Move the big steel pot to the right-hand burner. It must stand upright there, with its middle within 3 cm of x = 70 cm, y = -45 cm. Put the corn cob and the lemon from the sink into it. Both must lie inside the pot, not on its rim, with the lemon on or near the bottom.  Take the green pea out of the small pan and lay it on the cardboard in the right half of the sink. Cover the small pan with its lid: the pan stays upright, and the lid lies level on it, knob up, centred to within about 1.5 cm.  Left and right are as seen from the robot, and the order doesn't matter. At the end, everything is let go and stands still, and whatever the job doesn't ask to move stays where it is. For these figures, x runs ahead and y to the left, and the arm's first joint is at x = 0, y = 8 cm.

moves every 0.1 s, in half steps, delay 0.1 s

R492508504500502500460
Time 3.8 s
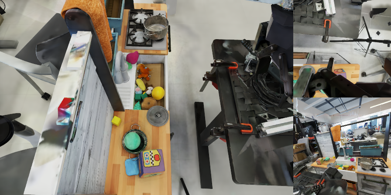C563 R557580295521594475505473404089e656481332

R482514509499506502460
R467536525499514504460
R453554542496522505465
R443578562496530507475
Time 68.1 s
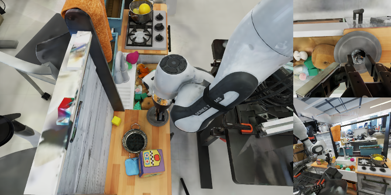C563 R508687327495600501493500400029e580532314

R491510495498502506500
R491504495498502508500
R491502495498502508500
R494502494498502506500
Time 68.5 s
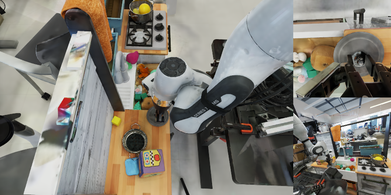C563 R508689327494600501493501400029e579534314

R495502496496502505500
R495502496496502505500
R497502497
hold
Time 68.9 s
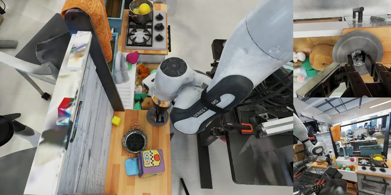C563 R507689327493600500492500400029e579534314

R501502498499500502471
R503502499500500500471
R505502497500500500473
R505504497501500498484
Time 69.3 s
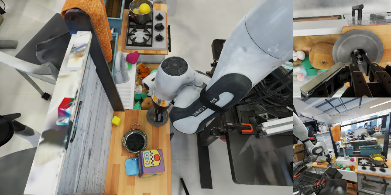C563 R506689327491600500491499400015e579534315

R506504500501500498486
R506504500501500498486
R506504500501500498486
R506504500
R506504500
R506504500
R506502500
R513490500
R519478500
R520448498
R518416495
R498400485500510500490
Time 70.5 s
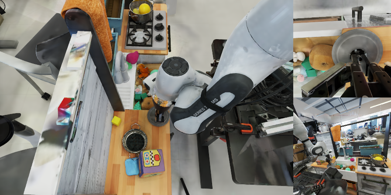C563 R508689327492600500492499400013e579533314

R479390474500520500490
R460410454498534499490
R450434440500544500490
R441458433500548500490
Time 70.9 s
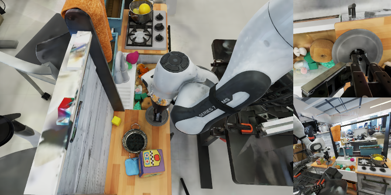C563 R505678322492600501483499402013e583527310

R436474432500552500490
R434486442502550501490
R434492450502546501490
R444494466502536501490
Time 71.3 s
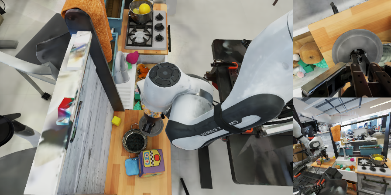C563 R497675310493600502458499409013e585530301

R451494476502528501490
R462490488502520501490
R470488495502516501490
R477484499502512501490
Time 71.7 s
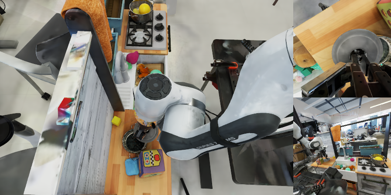C563 R494676307493600503450499414013e585534297

R481484500500508500490
R483482501500506500490
R485482502500506500490
R485482502
